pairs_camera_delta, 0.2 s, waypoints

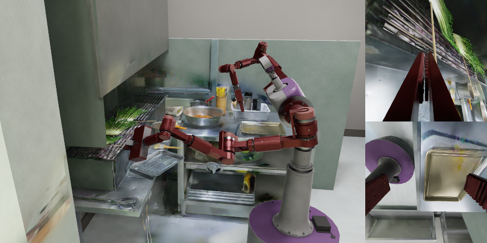R 420 -98 2281, 30 90 31, 8 -35 93, 92. L -280 134 1608, -68 24 69, 11 -90 42, 0. Base. Camera 897, 0 -94 -34

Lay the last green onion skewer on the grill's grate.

R: position x=+0 y=+0 z=+0 rotation rx=+0.0 ry=+0.0 rz=+0.1 grip=-6 | L: position x=+0 y=+0 z=+0 grip=-1
